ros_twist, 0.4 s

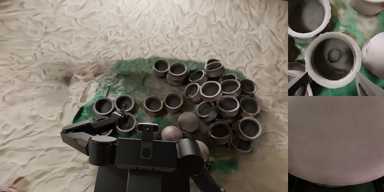R 101 -442 40, 83 8 -56, 10 -99 1, 100. L 370 178 253, 44 -17 -88, -38 -93 -1, 67. Camera -182 18 1498, 52 1 -86, 5 -100 2

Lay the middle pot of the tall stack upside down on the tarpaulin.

right_twist: {linear: {x: 0.031, y: 0.003, z: -0.002}, angular: {x: 0.00, y: -0.01, z: 0.00}}
right_gripper: {position: 0.100}
left_twist: {linear: {x: 0.000, y: 0.000, z: 0.000}, angular: {x: 0.00, y: 0.00, z: 0.00}}
left_gripper: {position: 0.068}
